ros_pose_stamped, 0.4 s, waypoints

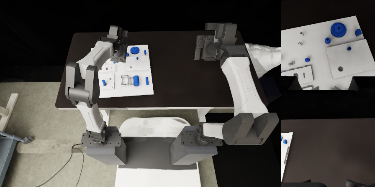R 335 -250 237, 77 1 -64, 0 -100 -1, 73. L 409 161 111, 54 -9 -84, -16 -99 0, 31. Camera -192 38 848, 47 1 -88, 0 -100 -2
right_pose: {position: {x: 0.3354, y: -0.2498, z: 0.2366}, orientation: {x: -0.906, y: 0.002, z: -0.422, w: 0.007}}
right_gripper: {position: 0.0725}
left_pose: {position: {x: 0.4087, y: 0.1611, z: 0.1105}, orientation: {x: 0.955, y: -0.077, z: 0.286, w: 0.024}}
left_gripper: {position: 0.0310}

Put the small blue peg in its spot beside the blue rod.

right_pose: {position: {x: 0.3353, y: -0.2498, z: 0.2364}, orientation: {x: -0.907, y: 0.002, z: -0.422, w: 0.007}}
left_pose: {position: {x: 0.4626, y: 0.1008, z: 0.0954}, orientation: {x: 0.952, y: -0.135, z: 0.270, w: 0.040}}
left_gripper: {position: 0.0309}
